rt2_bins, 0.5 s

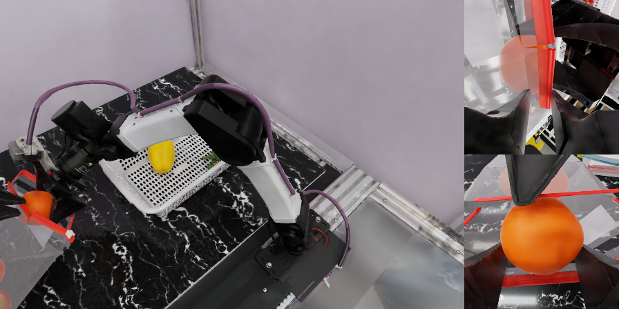R 366 91 152, -3 96 -29, 100 2 -2, 72. L 363 126 206, 5 -74 -67, 7 -67 74, 25. Camera -126 2 698, 48 -42 -77, -66 -75 0

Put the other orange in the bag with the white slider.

0 127 139 118 128 128 128 101 128 128 128 128 128 128 255
